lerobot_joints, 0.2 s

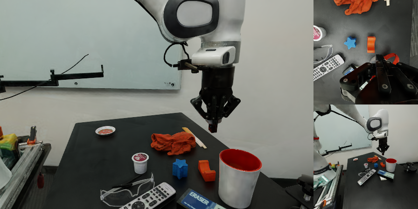R joints 1 20 -14 -113 7 134 84, 604 -127 154, 3 2 -100, 98 -18 2, 3. Camera 322 -488 346, 31 91 -28, 95 -32 0
{"j1.pos": 0.7, "j2.pos": 20.5, "j3.pos": -13.8, "j4.pos": -112.6, "j5.pos": 6.9, "j6.pos": 133.7, "j7.pos": 83.7, "grip.pos": 4}

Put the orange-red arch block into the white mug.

{"j1.pos": 2.3, "j2.pos": 23.1, "j3.pos": -14.1, "j4.pos": -113.0, "j5.pos": 5.5, "j6.pos": 135.4, "j7.pos": 87.6, "grip.pos": 51}
